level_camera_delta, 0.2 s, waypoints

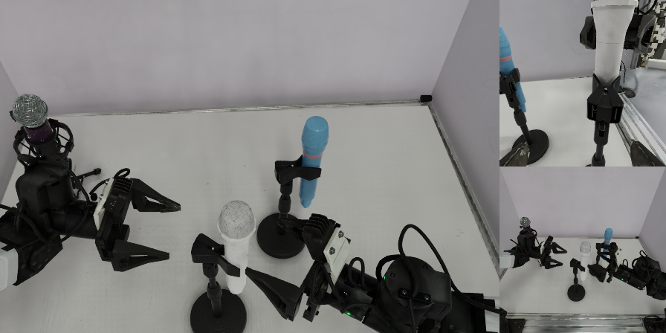R 27 533 289, -86 -1 52, -52 -1 -86, 84. L -131 587 351, 99 9 -10, -10 1 -100, 83. Camera 861, 0 78 63, 100 0 0

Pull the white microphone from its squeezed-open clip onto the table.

R485494500500500500499 L500500500500500500501
